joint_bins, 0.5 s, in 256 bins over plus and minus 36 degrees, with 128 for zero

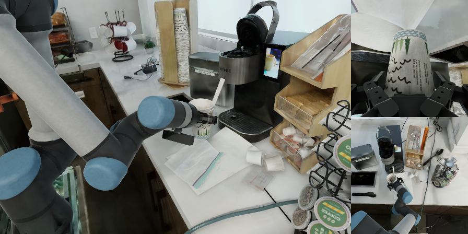R joints -216 -81 140 -179 -35 -235, 540 23 116, 71 49 -50, -57 82 0, 80. Camera 208 -551 488, 34 81 -48, 90 -42 -8

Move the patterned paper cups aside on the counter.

130 126 130 133 130 123 239
